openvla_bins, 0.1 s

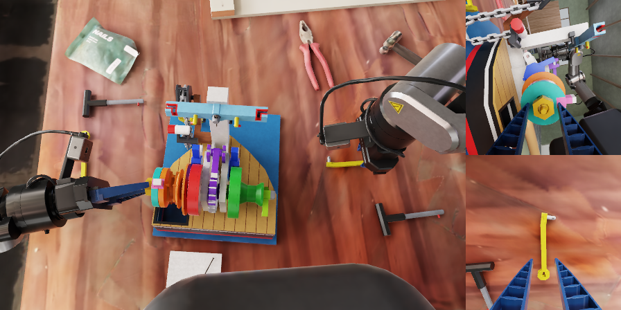R 270 2 777, 0 35 94, -7 -93 35, 31. L -156 59 666, 98 -21 3, -1 -19 -98, 40. Camera 775, 0 -37 -93

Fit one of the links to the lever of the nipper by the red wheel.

128 130 133 128 129 130 77 128 128 128 128 128 128 101
